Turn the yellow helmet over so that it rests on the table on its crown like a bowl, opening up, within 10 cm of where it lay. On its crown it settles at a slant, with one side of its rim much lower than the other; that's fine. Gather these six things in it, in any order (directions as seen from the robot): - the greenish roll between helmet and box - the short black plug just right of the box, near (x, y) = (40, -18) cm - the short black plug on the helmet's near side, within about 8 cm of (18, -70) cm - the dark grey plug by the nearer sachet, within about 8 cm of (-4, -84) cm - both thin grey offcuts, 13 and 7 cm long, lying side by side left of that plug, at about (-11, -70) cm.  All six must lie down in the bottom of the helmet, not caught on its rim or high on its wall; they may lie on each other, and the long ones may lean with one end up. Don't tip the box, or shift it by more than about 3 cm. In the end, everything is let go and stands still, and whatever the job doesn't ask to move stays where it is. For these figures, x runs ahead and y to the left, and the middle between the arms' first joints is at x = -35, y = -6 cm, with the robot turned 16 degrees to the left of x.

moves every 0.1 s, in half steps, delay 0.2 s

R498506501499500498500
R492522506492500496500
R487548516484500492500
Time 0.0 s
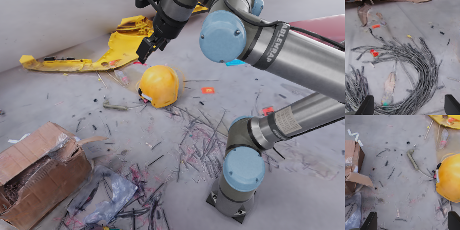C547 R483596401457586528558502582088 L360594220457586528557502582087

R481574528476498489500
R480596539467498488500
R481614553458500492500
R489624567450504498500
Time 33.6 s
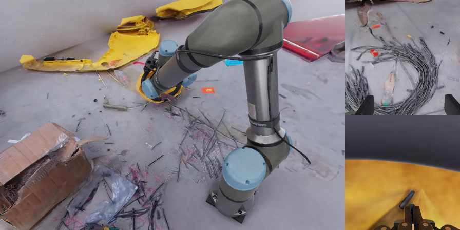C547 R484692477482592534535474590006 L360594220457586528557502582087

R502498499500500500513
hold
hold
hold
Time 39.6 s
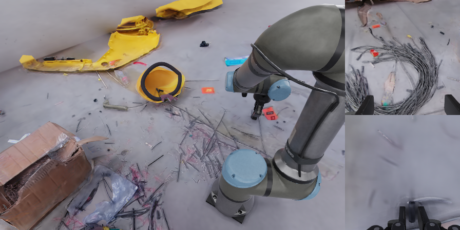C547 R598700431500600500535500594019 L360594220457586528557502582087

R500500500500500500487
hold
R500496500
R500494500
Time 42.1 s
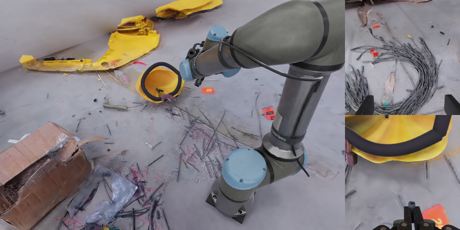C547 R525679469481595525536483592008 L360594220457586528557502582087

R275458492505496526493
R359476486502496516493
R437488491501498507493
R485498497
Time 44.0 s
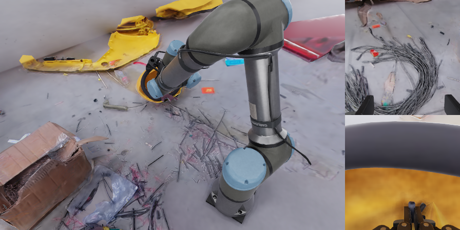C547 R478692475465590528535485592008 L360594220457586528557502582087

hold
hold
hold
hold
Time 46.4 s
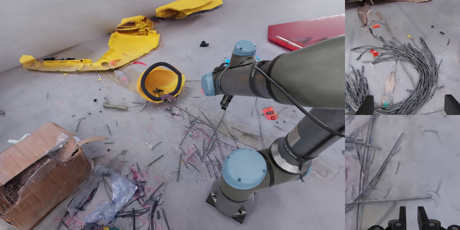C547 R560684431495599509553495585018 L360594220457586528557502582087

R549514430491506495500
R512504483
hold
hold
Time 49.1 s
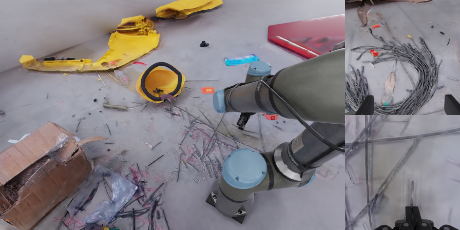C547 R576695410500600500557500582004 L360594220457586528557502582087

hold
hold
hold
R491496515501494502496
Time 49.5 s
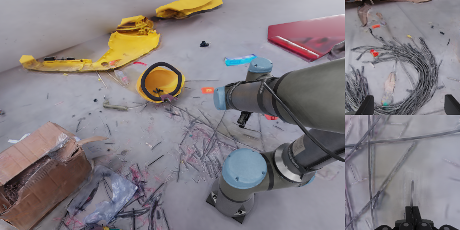C547 R576692410500600500557500582004 L360594220457586528557502582087

R466486550507478502496
R424472598515456506496
R378458639522434508496
R336448663529416510496
R298442670533406510496
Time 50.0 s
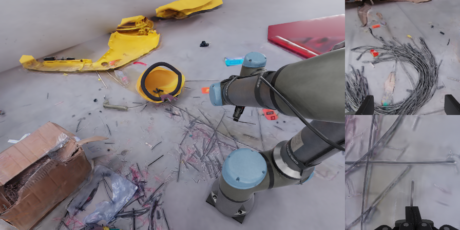C547 R568689422498600506542496591004 L360594220457586528557502582087

R268440658536400510496
R252440635536402510496
R253444603536408510496
R275452573532422508496
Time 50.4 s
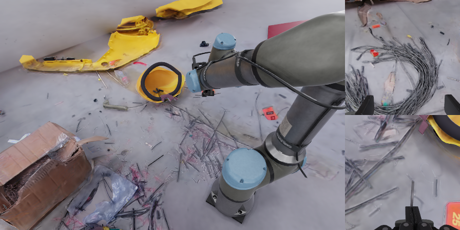C547 R531678452483596521485476596004 L360594220457586528557502582087

R318464544527438505496
R383478523517462502496
R448492508507482502496
R486498501
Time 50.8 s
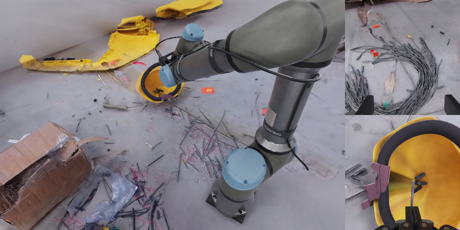C547 R493670465467590528446458573004 L360594220457586528557502582087

hold
hold
hold
R489524509
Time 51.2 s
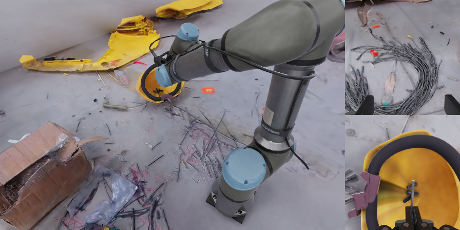C547 R489669465465590527443457570004 L360594220457586528557502582087

R467578529
R448630541
R453626534
R477570516
R494520505
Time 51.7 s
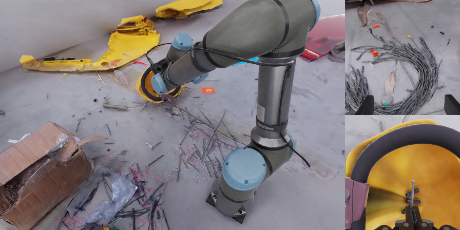C547 R483684470465590527443456570004 L360594220457586528557502582087

hold
hold
hold
R500500500500500500514
R500498500500500500513
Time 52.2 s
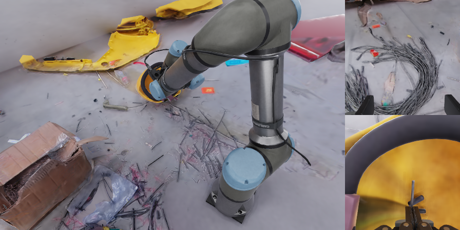C547 R482689471465590527443456570004 L360594220457586528557502582087

R502498499500500500514
R502496499
hold
hold
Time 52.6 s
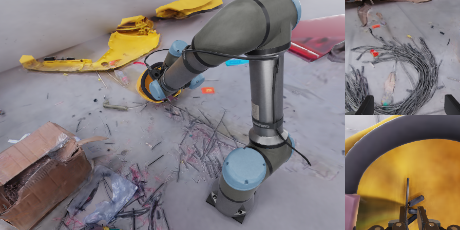C547 R482689471465590527443457570017 L360594220457586528557502582087

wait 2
R511466491
R536408474
R547384466
R531424475
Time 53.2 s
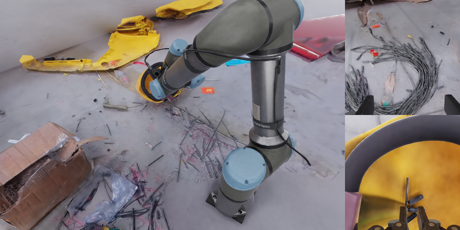C547 R483686470465590527443457570018 L360594220457586528557502582087

R511478491
hold
hold
hold
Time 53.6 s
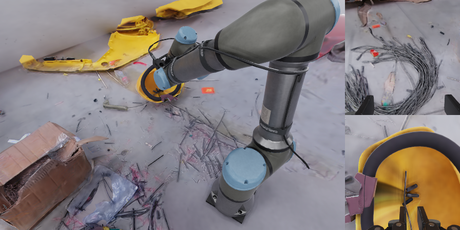C547 R488673467465590528443456570018 L360594220457586528557502582087

R530504496496508498500
R610508484488528494500
R716514457477556490500
R802522412469582489500
R712516429478558492500
R722524391475566491500
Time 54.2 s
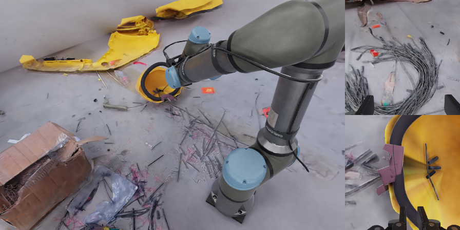C547 R513675462475593525459466584018 L360594220457586528557502582087

R741534340469578489500
R710530357473570491500
R671532342475566491500
R647538325475566491500
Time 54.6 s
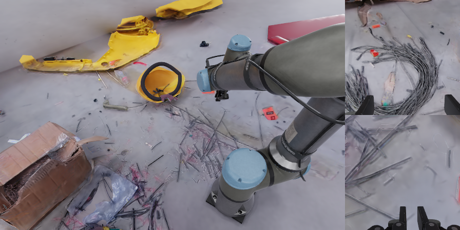C547 R557680438491598516501484599018 L360594220457586528557502582087

R628530346479558493500
R578524380485542497500
R546516420490526497500
R538514432493522498500
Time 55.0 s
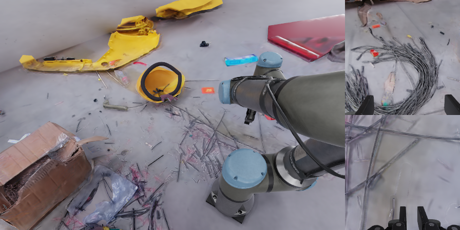C547 R582686411499600504536497593018 L360594220457586528557502582087

R509502485
hold
hold
hold
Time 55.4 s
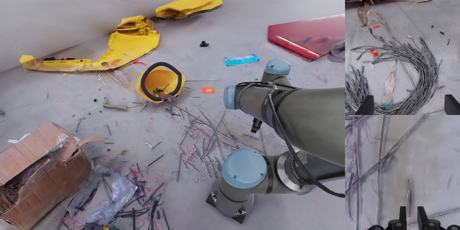C547 R587688402500600500546500589018 L360594220457586528557502582087

R500516503
R499550506500496500500
R500580503
R500574497497494500500
R500538497
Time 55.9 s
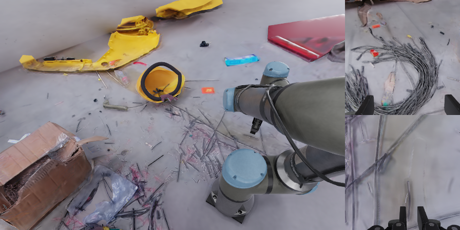C547 R587693403500600500545500589018 L360594220457586528557502582087

R500510497
hold
hold
hold
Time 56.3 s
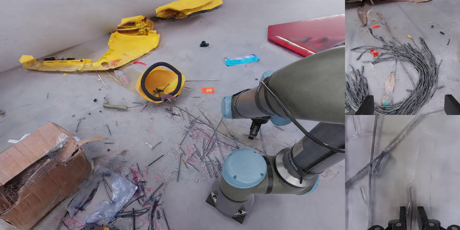C547 R587700402500600499543501590018 L360594220457586528557502582087

hold
R500500500500500500482
R498502501500500500482
R500502500500500500483
hold
R500490497
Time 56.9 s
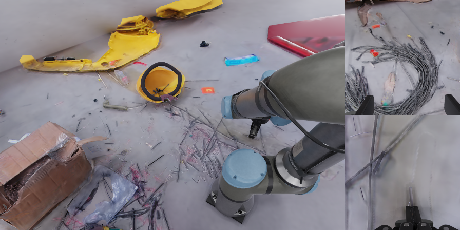C547 R587700402500600499543501590003 L360594220457586528557502582087

R500486500
R500474500
R500470503
R501466502
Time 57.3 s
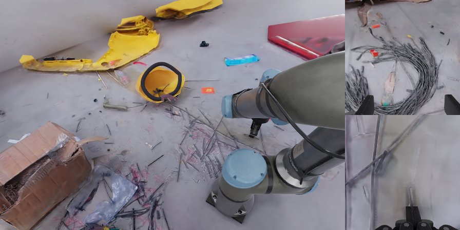C547 R587699402500600499543501590003 L360594220457586528557502582087

R500466503
R500474503
R500484503
R501496502
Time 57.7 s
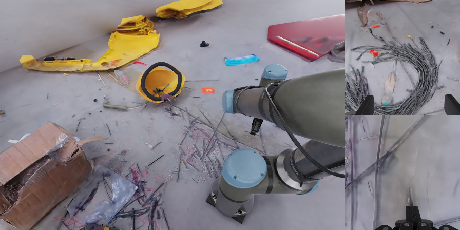C547 R587693402500600499543501590003 L360594220457586528557502582087

hold
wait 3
R490492523503492500497
R458476582508472501497
R401456662516446500497
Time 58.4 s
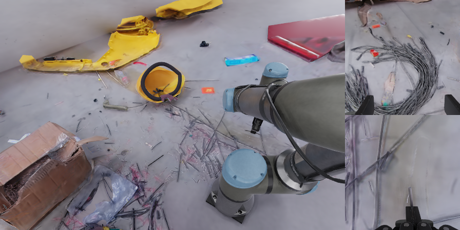C547 R587692402500600499543501590003 L360594220457586528557502582087

R333442724522422503497
R372460657516444500497
R328460659518436501497
R266456665522424503497
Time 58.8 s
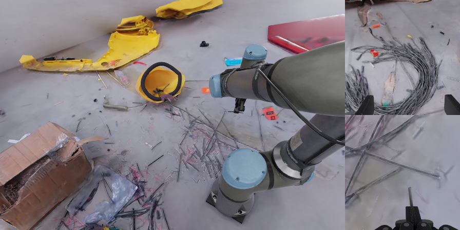C547 R568684431498600509510491599003 L360594220457586528557502582087

R288462645520432502497
R278470606518438504497
R261476584518438504497
R285476573515446503497
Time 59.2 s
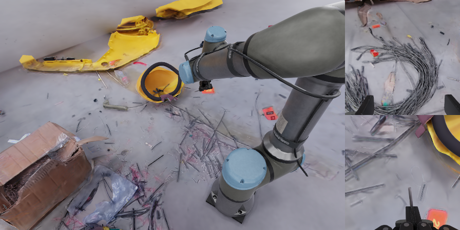C547 R533677457491598519471479593003 L360594220457586528557502582087

R335488536511460501497
R391492517507474502497
R407494515507478502497
R478500502501494502497
